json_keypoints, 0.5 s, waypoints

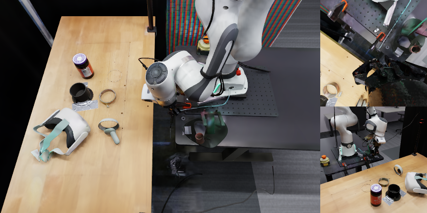R 217 189 76, -16 -15 -97, -64 77 -1, 30. Camera 237 600 904, 3 -45 -89, -100 -6 -1
{"arm": {"points": [236.6, 207.5, 192.7, 233.1, 169.9, 76.0, 201.1, 208.8, 75.3]}}

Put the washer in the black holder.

{"arm": {"points": [178.0, 218.9, 159.9, 174.9, 184.0, 42.4, 143.1, 222.5, 42.4]}}
